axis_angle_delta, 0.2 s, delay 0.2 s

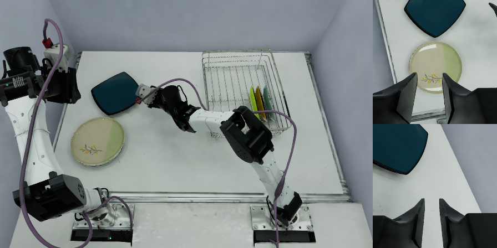R 462 151 111, 71 66 -26, 63 -43 65, 20. L 307 378 308, 69 -13 -72, -18 -98 0, 36. Camera -164 16 962, 49 1 -87, 1 -100 0

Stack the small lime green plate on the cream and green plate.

right position: 0.6 -5.9 -1.9; rotation: 0.22 0.67 -0.71 26.2; gripper: 2.0
left position: 0.0 0.0 0.0; rotation: -0.72 -0.11 -0.68 0.1; gripper: 3.6
